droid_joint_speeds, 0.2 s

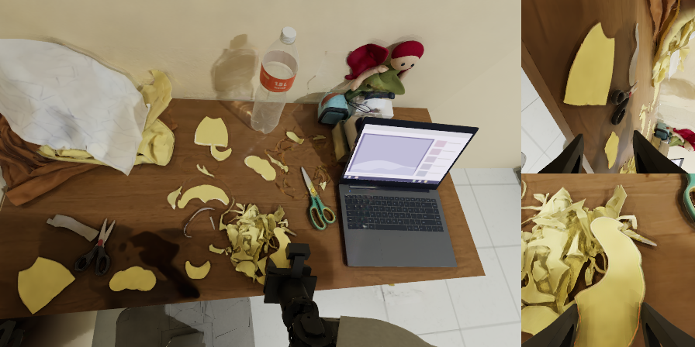R joints 6 -78 58 137 -82 8 -59, 268 -280 71, 59 -7 -80, -16 -99 -4, 50. L joints -59 -5 19 -129 90 37 -6, 216 265 67, 81 -30 -50, 47 -18 86, 39. Camera 274 -135 693, 33 -19 -92, -13 -98 15

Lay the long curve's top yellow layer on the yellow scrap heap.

[0.43, 0.04, -0.32, -0.04, 0.04, 0.20, 0.00, 0.50, 0.00, 0.00, 0.00, 0.00, 0.00, 0.00, 0.00, 0.55]
